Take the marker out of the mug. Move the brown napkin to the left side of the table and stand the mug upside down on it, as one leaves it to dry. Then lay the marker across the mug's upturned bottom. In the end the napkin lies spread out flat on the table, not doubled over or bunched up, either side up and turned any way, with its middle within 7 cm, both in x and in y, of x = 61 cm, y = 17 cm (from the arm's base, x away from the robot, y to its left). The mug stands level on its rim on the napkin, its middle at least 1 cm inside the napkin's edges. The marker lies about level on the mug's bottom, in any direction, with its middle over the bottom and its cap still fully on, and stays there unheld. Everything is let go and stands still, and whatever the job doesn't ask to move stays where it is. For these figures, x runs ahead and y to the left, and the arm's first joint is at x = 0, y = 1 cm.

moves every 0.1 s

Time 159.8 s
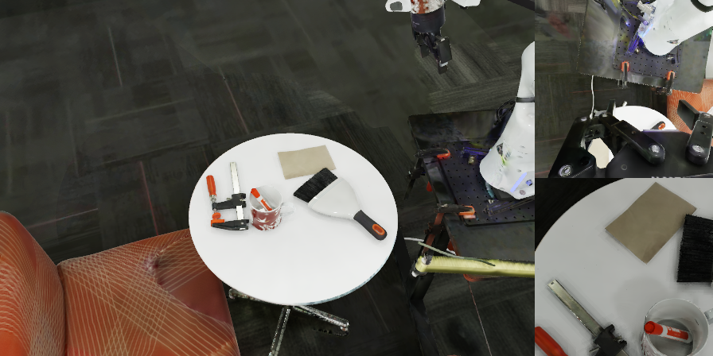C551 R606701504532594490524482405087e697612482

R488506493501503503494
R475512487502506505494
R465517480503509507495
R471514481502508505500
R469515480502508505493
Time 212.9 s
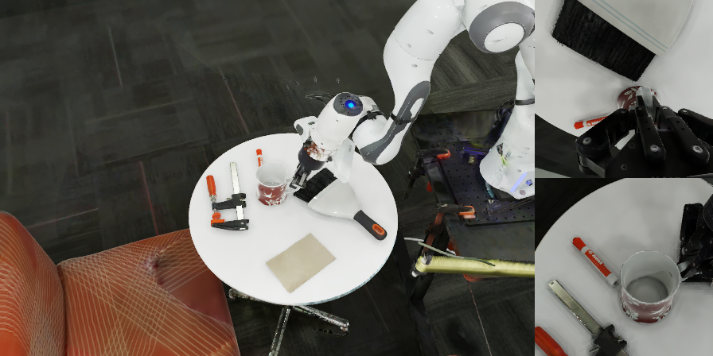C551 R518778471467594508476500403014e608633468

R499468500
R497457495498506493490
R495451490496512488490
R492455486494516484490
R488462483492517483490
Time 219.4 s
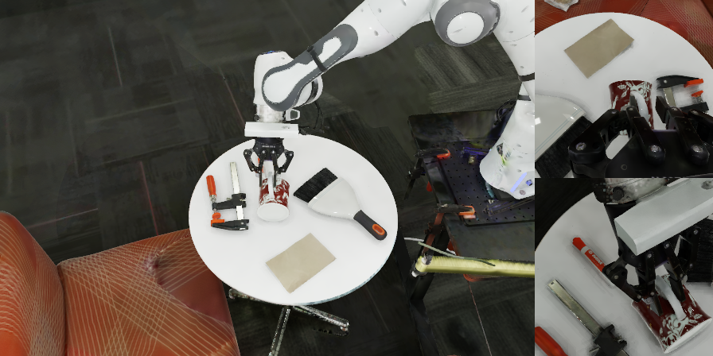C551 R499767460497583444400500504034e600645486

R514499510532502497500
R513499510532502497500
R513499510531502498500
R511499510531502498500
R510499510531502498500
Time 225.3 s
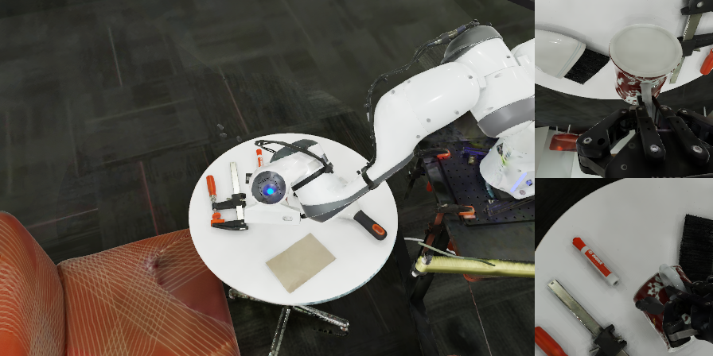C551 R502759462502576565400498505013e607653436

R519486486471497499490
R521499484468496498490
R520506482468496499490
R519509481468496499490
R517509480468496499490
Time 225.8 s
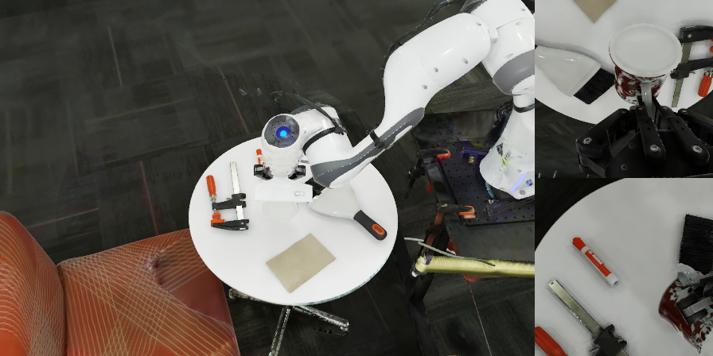C551 R507758458500592539400499502013e611638445

R515508479468496499490
R513507479468496500490
R511507479469496500490
R510507479469496500490
R509507478470496500490
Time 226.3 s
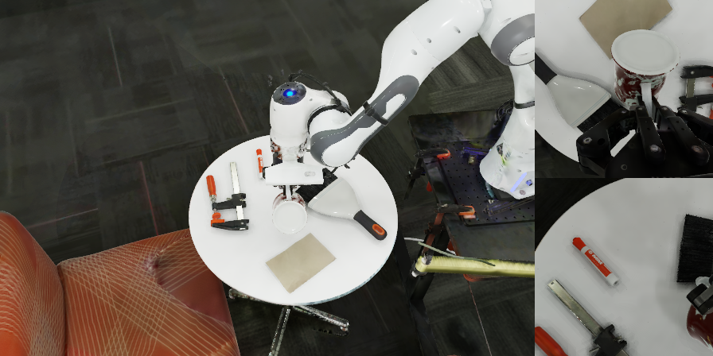C551 R513762451502600498400502497013e612632459

R507508477470497501490
R506509476470497501490
R505509475469497500490
R504510475469498500490
R503511474469498499490
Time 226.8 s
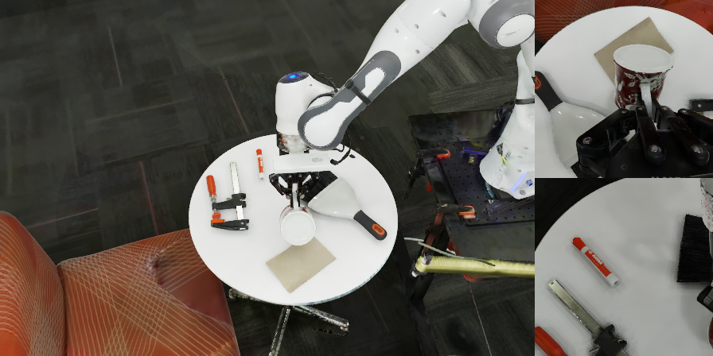C551 R518766442504593464400501492013e609632469

R503516472469498499490
R501520470469498498490
R498526472472498498490
R495531476476499498490
R496539477481499498490
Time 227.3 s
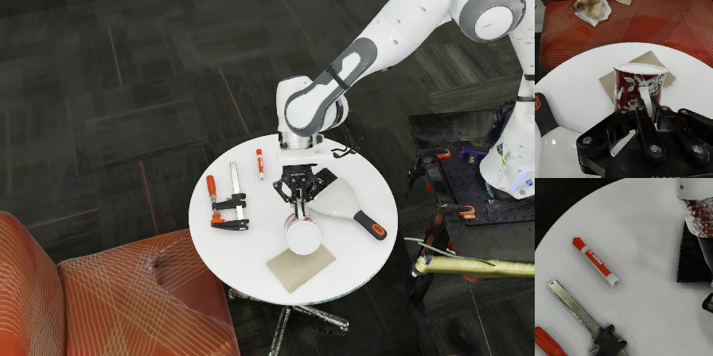C551 R520768436506579439401500489013e605636478

R498543479485499498490
R500549482490499497490
R502553485494500497490
R503556488496500497490
R505559490497500497490
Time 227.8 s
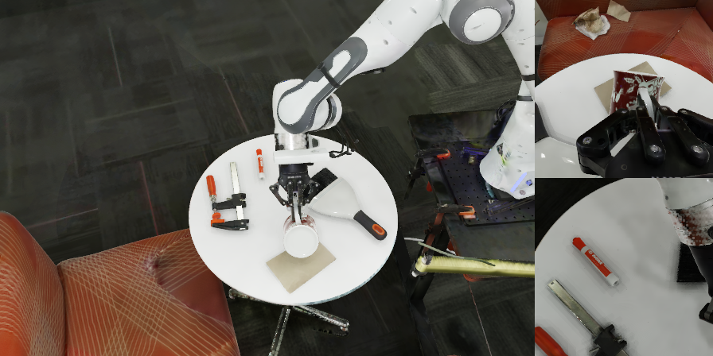C551 R518768433507572431401498488013e603640481

R500500500500500500490
hold
R500496500
R500496501
R500497501
R499497502
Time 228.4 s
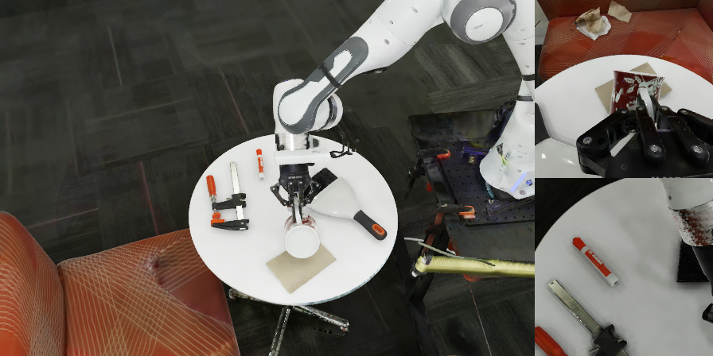C551 R519767432507572431401498488013e603639480

R498498503
R498498503
R498498503
R498498502
R498498501
hold
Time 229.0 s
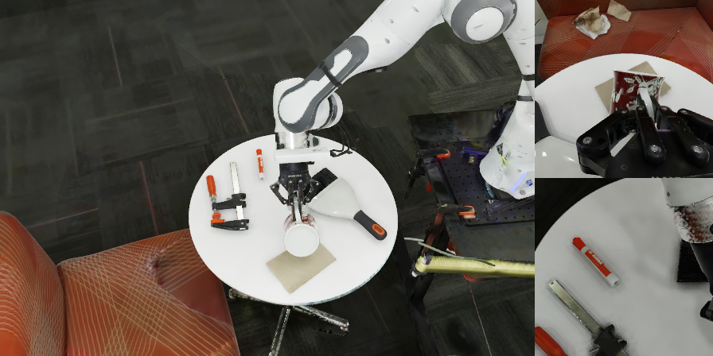C551 R518767433506572431401498488013e603639480

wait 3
R499492499
R499484499
R500481492497499500490
R502480485494498500490
R503486475490497501490
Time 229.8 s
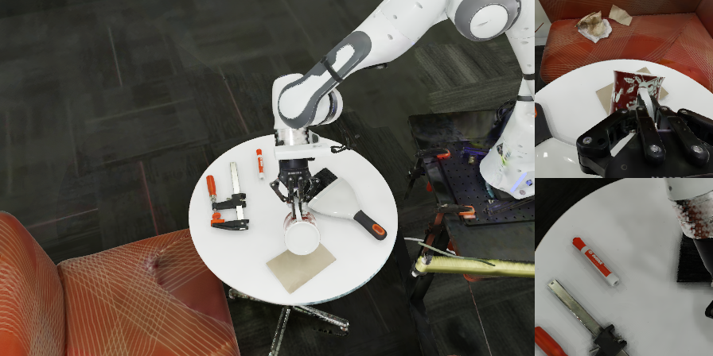C551 R519762431508571430401497486013e604638480

R503493467487496501490
R502500464486495502490
R500504467486496503490
R497507472487497503490
R494506481489498503490
